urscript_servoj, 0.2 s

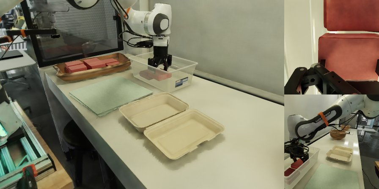R joints -27 61 36 -76 -36 123 110, 724 -15 36, -4 3 -100, 99 -9 -4, 78. Camera 25 -689 409, 58 68 -45, 75 -66 -5
servoj([-0.4787, 1.0613, 0.6300, -1.3245, -0.6350, 2.1544, 1.9218])
rq_move(31)

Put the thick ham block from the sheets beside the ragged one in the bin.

servoj([-0.4413, 1.0868, 0.5941, -1.3024, -0.6758, 2.1978, 1.9628])
rq_move(146)
